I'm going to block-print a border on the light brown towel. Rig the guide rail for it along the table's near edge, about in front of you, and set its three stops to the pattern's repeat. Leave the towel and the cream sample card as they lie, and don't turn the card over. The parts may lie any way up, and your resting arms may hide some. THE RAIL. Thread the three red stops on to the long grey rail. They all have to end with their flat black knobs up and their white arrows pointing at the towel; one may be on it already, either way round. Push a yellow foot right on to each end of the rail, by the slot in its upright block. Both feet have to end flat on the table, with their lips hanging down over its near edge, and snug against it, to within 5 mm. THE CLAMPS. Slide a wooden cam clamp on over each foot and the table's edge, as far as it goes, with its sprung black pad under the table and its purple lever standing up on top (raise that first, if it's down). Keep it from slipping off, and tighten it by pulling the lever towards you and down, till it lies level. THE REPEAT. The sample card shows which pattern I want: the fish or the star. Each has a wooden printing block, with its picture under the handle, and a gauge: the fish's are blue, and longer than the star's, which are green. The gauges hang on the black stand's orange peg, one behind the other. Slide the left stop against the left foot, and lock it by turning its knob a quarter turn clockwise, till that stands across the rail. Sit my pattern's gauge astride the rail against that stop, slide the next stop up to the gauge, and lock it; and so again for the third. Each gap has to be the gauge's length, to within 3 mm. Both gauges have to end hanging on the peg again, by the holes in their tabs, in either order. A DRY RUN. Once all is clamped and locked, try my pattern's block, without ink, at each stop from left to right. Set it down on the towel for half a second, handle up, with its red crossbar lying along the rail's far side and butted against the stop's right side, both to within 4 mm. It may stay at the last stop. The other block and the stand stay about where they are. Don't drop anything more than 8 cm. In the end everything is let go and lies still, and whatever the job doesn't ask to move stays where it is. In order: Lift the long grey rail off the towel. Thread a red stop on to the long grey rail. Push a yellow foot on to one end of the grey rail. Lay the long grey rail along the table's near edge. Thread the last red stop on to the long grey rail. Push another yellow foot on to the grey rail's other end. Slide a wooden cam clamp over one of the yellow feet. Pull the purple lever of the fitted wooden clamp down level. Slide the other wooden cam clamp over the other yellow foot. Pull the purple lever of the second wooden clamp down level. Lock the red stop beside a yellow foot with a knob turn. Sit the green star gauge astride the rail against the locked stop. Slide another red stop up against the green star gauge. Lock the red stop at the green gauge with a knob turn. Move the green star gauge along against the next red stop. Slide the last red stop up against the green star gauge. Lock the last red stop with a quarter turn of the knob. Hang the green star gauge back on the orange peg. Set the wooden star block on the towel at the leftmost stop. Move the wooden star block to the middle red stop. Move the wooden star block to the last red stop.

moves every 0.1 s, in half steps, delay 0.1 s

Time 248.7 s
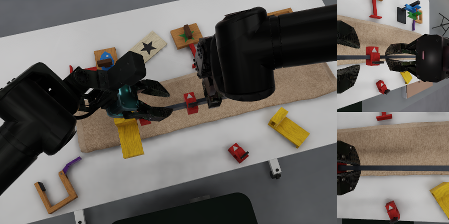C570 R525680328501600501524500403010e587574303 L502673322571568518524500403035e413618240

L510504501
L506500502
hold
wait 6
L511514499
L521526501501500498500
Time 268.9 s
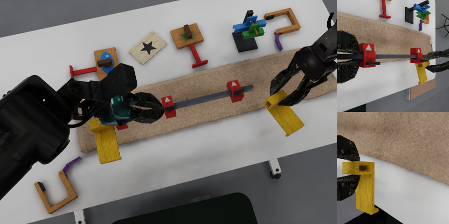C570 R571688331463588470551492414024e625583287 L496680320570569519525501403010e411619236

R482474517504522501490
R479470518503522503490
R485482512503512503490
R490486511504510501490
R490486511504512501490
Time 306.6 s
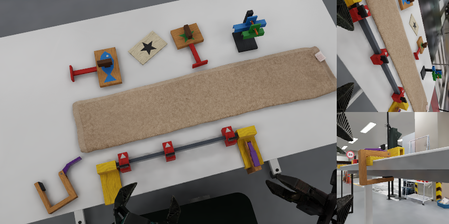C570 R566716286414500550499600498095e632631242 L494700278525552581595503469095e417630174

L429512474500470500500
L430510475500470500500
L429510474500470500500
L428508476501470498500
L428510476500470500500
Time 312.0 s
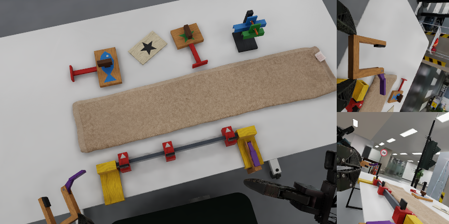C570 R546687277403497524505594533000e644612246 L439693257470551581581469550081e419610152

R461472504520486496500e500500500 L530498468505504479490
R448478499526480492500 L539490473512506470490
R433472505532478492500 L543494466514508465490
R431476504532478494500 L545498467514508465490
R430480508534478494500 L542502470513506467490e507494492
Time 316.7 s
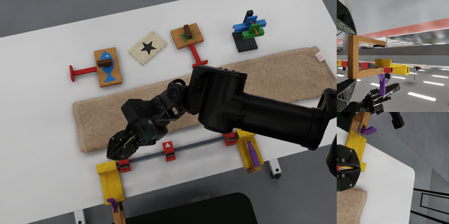C570 R463692294429557459450500587000e584631285 L472716252527501596500400501081e436637162

L495500515
L493500515
L493500515
L495500515
L495500515
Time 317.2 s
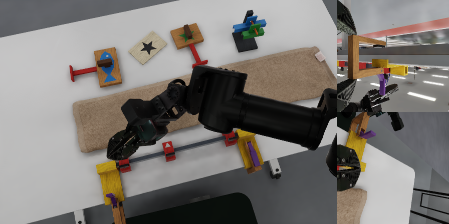C570 R463692294429557459450500587000e584631285 L471716255527501596500400501081e435637163

L493500515
L492500516
L493500515
L495500515
L495500515
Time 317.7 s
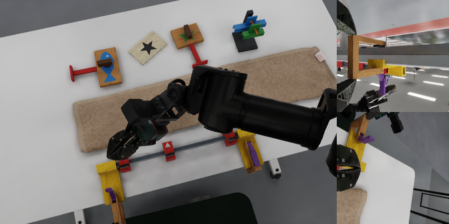C570 R463692294429557459450500587000e584631285 L470716258527501596500400501081e435638164

L496500513
L493500515
L495500515
L493500515
L495500515
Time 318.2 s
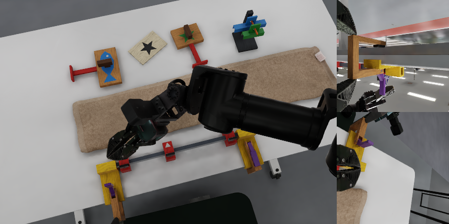C570 R463692294429557459450500587000e584631285 L469716261527501596500400501081e434639165

L494500517
L493500515
L493500515
L495500515
L493500515
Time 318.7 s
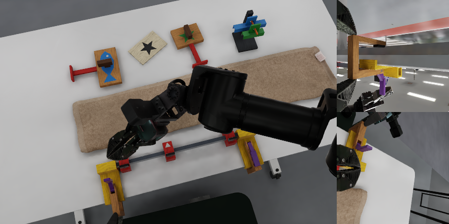C570 R463692294429557459450500587000e584631285 L469716264527501596500400501081e434639166

L493500515
L495500515
L494500513
L494500513
L495502515
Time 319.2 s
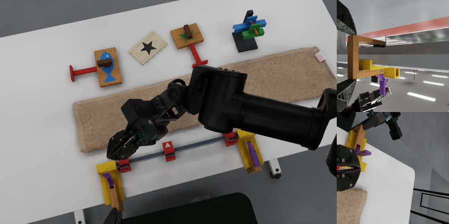C570 R463692294429557459450500587000e584631285 L468716267527501596500400501081e434640168

L493500515
L493500515
L495500515
L495500515
L492500516
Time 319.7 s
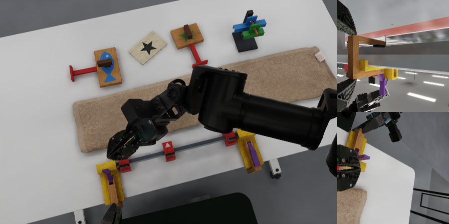C570 R463692294429557459450500587000e584631285 L467716269528501596500400501081e433640169

L500500500
L500500500500500500490
hold
hold
hold
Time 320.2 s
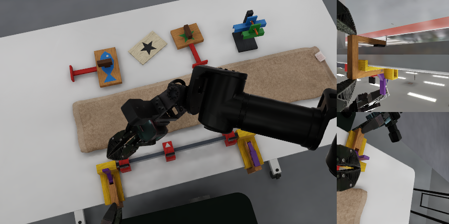C570 R463692294429557459450500587000e584631285 L468716270528501596500400501081e433640169

hold
R490516486
R481534475
R487530458
R497518453
R506506451
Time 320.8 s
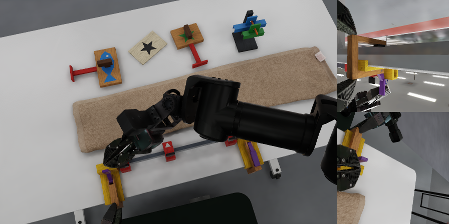C570 R460696289429557459450499587000e583633284 L468716270528501596500400501081e433640169

R513506449
R517514451
R517522449
R515530454
R515536461
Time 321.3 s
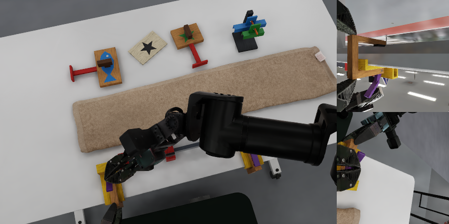C570 R461697280428556460450498587000e587636281 L468715270528500596499400500081e433640169

R513536467e508520477 L497504501
R511526479e506516483 L497504501
R509522486 L497504501
R507522492 L497504501
R509526492 L497504501
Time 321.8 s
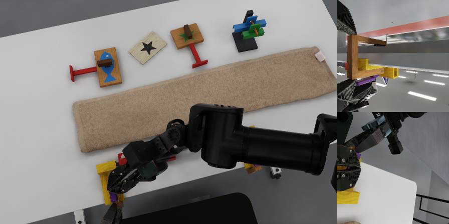C570 R462701275428556459449499586000e588638278 L468715270528500596499400500081e433640169

R511528493 L497504501
R511532491 L497504501
R512536489500502494500 L497504501
R516536491498502493500 L497504501
R519534494498500493500 L497504501
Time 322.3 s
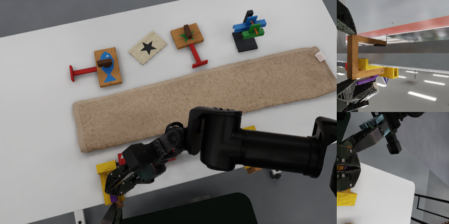C570 R461702274427554459450498586000e587639277 L468715270528500596499400500081e433640169

R519534494498500493500 L497504501
R520534496499502491500 L497504501
R520532496499502491500 L497504501
R521532494499502491500 L497504501
R520532496499502491500 L497504501
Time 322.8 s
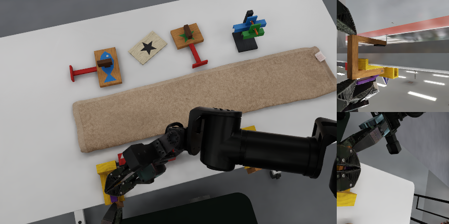C570 R461702273426554459450497586000e587639276 L468715270528500596499400500081e433640169

R520532496499500491500 L497504501
R520532496499500491500 L497504501
R520532496499500491500 L497504501497500501515
R520532496501502492500 L497504501497500501515
R522532497501502492500 L496504501498498499513
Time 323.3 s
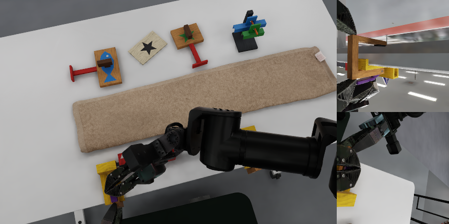C570 R461703273427554459450498586000e587639276 L468715270529501596500400501085e433640169

R517522499 L496500501502498501507
R515520501
R515520501 L505500497
R515520501 L504500499
R515520501
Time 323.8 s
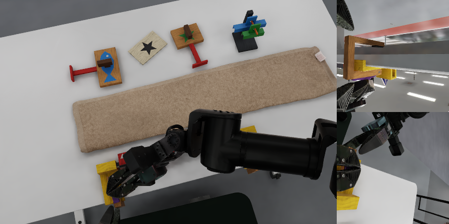C570 R462704272427555459450498586000e587640276 L467716270527501596500400501095e433640169

R515520501 L498502480
R515520501 L492502466
R515520501 L489504463
R515520501 L491504478
R515520501 L491502482
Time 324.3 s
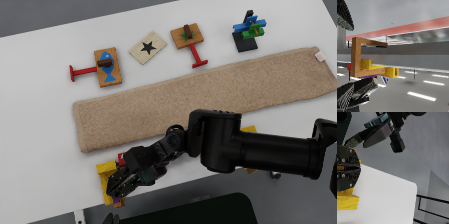C570 R462704272427555459450498586000e587640276 L467716265528501596500400501095e433639167

R515522501 L491500482
R515522501 L492502480
R515522501 L491502484
R515522501 L491502484
R515522501 L491502484
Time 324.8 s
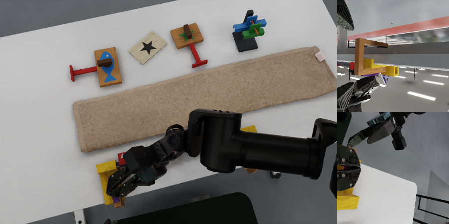C570 R462704272427555459450498586000e587640276 L465715261528500596500400501095e433638166

R515524501 L492502485
R515524501 L493500489
R515522501 L496500494
R515522501500500494500 L496500499
R515522501500500494500
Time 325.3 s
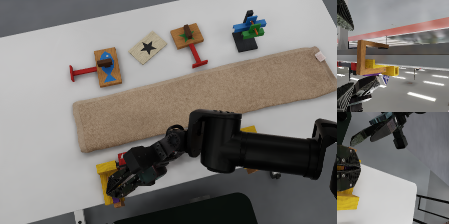C570 R462704272427555459450498586000e587640276 L465716259528501596500400501095e432637165

R515522501500502494500
R515522501500502494500
R515522501
R516522501
R516522501
R523500506
R530478510
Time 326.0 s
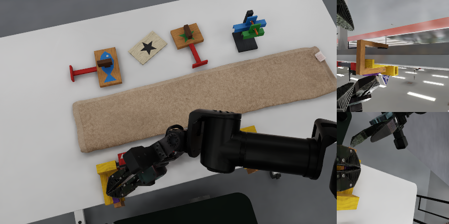C570 R462703272428555459450498586000e588639276 L464716259528501596500400501095e432637165

R530460516
R521446518
R527458532511498504540
R542478550526496504540
R552492560530498504540
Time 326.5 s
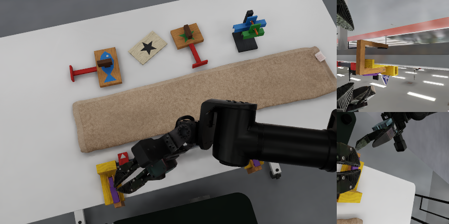C570 R469695277429558461449494586016e595635279 L464716259528501596500400501095e432637165

R549490554530496504525e550482496
R542494546525496502513e540486492 L511472506500508506460
R533492539520498503506 L521446513501514515460
R531494534518498502500 L527430515504518518460
R523496525512498502500 L521452507503512511460
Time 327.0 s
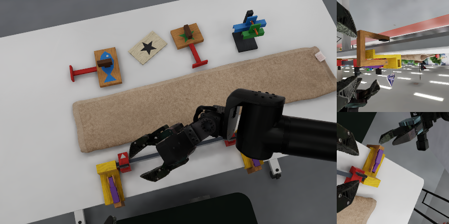C570 R480693289428564473446474580050e605631279 L467709261533502594507400500067e427633164

R521494526514498503500 L519454506501512511464
R525494532516498501500 L524446510501514515474
R532494536519496500500 L527430515504518518486
R521496524513498500500 L520452511503512511495
R523496525513498500500 L520452511503512511500
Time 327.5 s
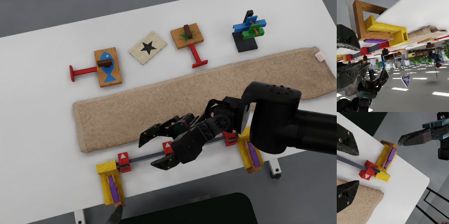C570 R485692295428566479445463575050e610627279 L472696264543505590519402497025e419624163

R528496530516496501500 L524446510501516515500
R535494539519496500500 L527430515504518518500
R521498524511498499500 L516458510503512511500e476468509
R527496532515496499500 L520460511503516516500
R538492544526492498500 L523452514502522526500
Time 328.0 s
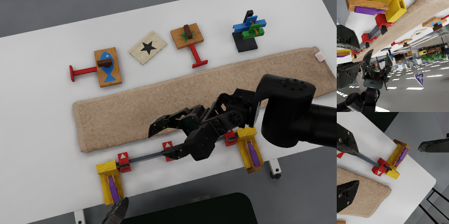C570 R491691302428568485442453567050e615623279 L477683267554510584531405491024e409613168

R552492560528492497500 L525442521505528529500
R551490557527492496500e526482492 L523456518505528529500
R552492560527492494500e524484491 L517468518505528529500
R551490557527492494500 L515470520506528527500
R551492557525490494500 L512478521507528530500
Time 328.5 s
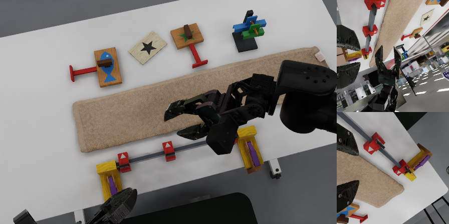C570 R503688315431573496435441548050e621618278 L482673271567523571550416480024e398599180

R549488561525490494500 L513482519507528530500
R550486563526492492500 L508484520507528530500
R551486561527490490500 L506486521507528530500
R550486559525490489500 L505490523507528530500
R549486561523490489500 L503490522507528530500
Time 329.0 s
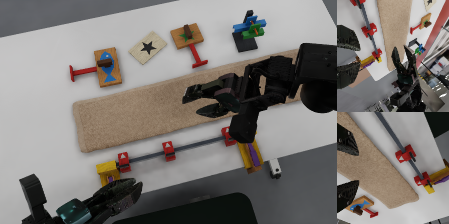C570 R515686329437577506426438527050e624612279 L485670275575539554562431462024e394589191

R550488559523490489500 L500492525509526530500e510550470
R549488561523492487500 L499494527509526530500
R550488559522492486500 L497490535510522527500
R549486556520490485500e499492504 L497488539512524527500
R552488558518490483500e498494506 L497496533509526528500
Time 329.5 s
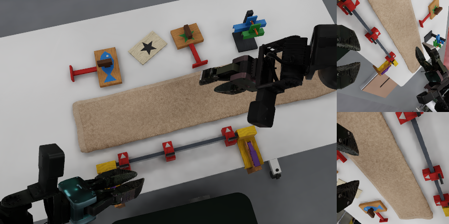C570 R527683342445582516418444508050e625608281 L485671278573557536567450444024e396601189

R548486558518492483500 L498496531510526527500
R546486558518492483500 L499500529510526527500
R545484560518492483500 L496506526508526528500
R546486558517492480500 L494508523508528528500
R545486555515492480500 L490512524508528528500
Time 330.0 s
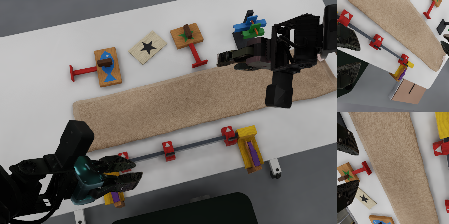C570 R539681356458587526409458493050e624605283 L483674282564574523561470427024e400614202

R545486555513494479500 L487518521508526528500
R547488556513494479500 L484522516508528528500
R545488555513494479500 L479528512505528529500
R545488555511496479500 L475532513505528529500
R525490532506498487500 L487520508504516518500
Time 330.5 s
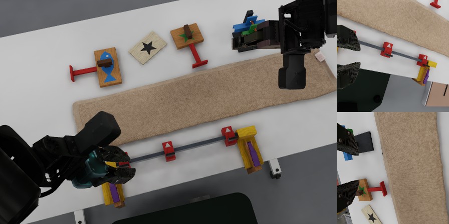C570 R551678370473590534404478483050e620601288 L478680285548587513547488412024e401615216

R522492528506498489500 L484520505503514516500
R528496530507498485500 L479524506503516518500
R528492535507498485500 L478524508503516518500
R515494518504498493500 L490514505503510511500
R512496515504498495500 L492512506501508509500
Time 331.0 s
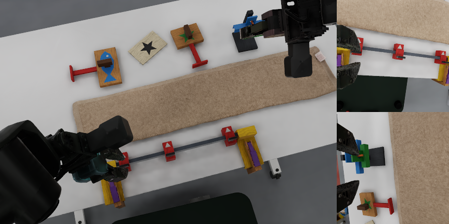C570 R558677378483591539402491480050e617599291 L473686286536593510536496407024e401612223

R514498515503498492500 L490512505501508509500
R515496518503500492500 L488512504503508509500
R510496514502500494500 L492510504502508507500
R511498512502500494500 L495510503502506507500
R509498511502498494500 L492508506502506507500
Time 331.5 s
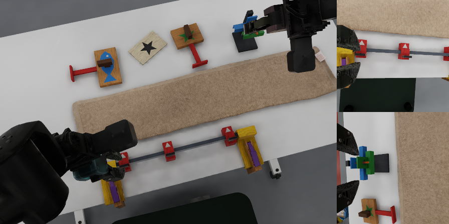C570 R561676381488590541402497479050e615598292 L471689287530595509530499405024e402610225

R509498511 L492508504502506507500
R507496511503500497500e496508501 L492508504502506507500
R506498506e498508499 L497506503
L499502504
hold
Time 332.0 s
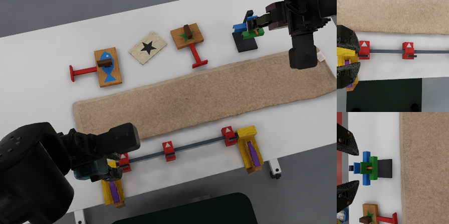C570 R564675384491590543402501479050e614598293 L470690287526596508526501403024e402610227

hold
hold
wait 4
L502524501
L504548501
L508552496
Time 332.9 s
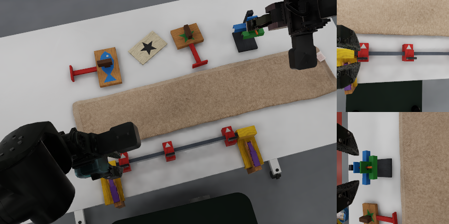C570 R563676384491590543402500479050e614598293 L470693289526596509526502403024e402610227

L508542496
L507526498
L503516497
L503506499500498500475
L500502500502498501475
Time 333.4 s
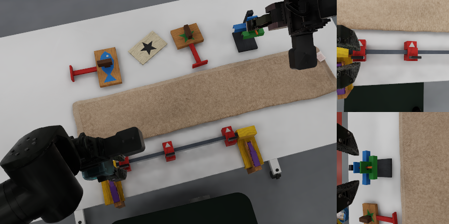C570 R563676384491590543402500479050e614598293 L471700288526596509526502403021e404614227

L501502498500500500483
L500500500500500500495
L497500501500500500494
L499500502500500500495
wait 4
L491500497
L482500496
L480500496
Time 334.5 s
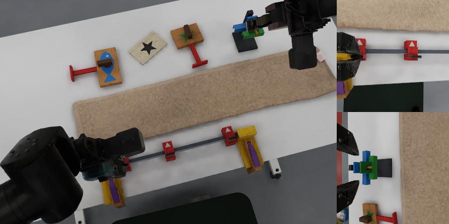C570 R563676384491590543402500479050e614598293 L471700288526596509526502403006e404614227

L485500495
L491500497501516503495
L494500498499532502495
L494502500499536502495
L494502500499536502495
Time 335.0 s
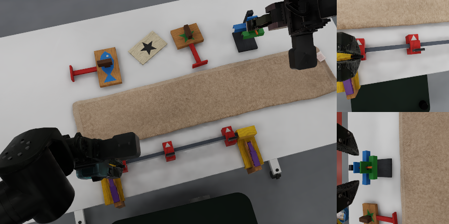C570 R563676384491590543402500479050e614598293 L469700287527596506514502401006e402611226

R500522513 L494502498499538502495
R500544525501498503500 L494502500500538500495
R498554525 L494502500499536502494
R497550520 L494502498499536502494
R496532513 L494502498499538502495
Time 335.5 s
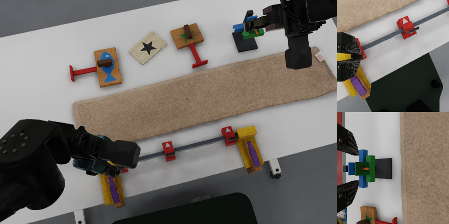C570 R563683388489589543403499478050e610600294 L469700287527596496477502403006e402608229

R498518506 L494502498499538502494
R499506502501500498460 L494502498497536501494
R498502499501500498460 L494502498497536501494
R498502499500500500460 L494502498499538502494
R500502500500500500472 L494502498499538502494
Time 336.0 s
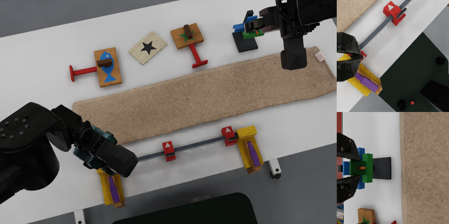C570 R563686389490589544402500478029e607601295 L468700287524596487445502417006e404607234

R500502500500500500472 L494502498497538501494
R500500500500500500472 L494502498497538501494
R500498500 L494502498499536502494
R500494500 L492502497499536504494
R502492488 L492502497499538504494
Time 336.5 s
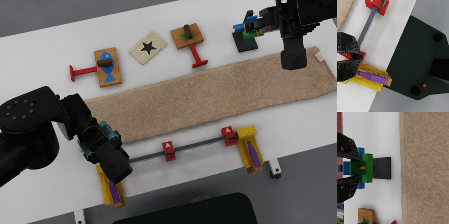C570 R563686389490589544402499478029e607601295 L468700288519596480422503437006e407607239

R506490477 L492502497499540502494
R510492465 L492502497499536502494
R511494461 L492502497499528504494
R508496465 L492502497499524504494
R504496480 L492502497499514502494
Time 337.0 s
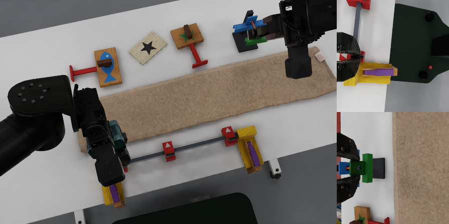C570 R564685382490590543402500478029e615601291 L468700288511596475406502467006e412607247

R503496484 L492502497499510502494
R504494482 L492502497499512504494
R506496483 L492502497499512504494
R504496487 L492502497499512502494
R504496487 L492502497499510502494
